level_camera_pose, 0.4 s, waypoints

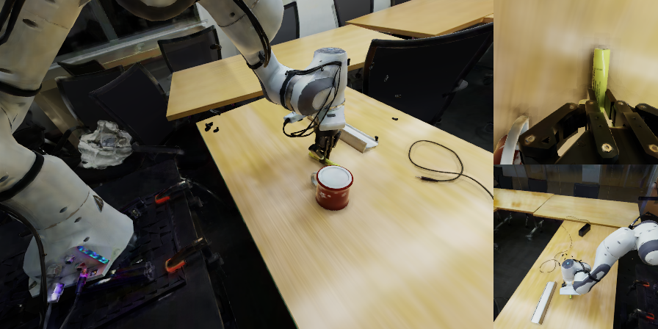R 171 539 577, 0 100 0, 78 0 63, 16. Camera 558, -12 67 74, 99 17 0
R543635394500600500578500563016

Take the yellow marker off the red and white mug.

R543635394500600500577501563000
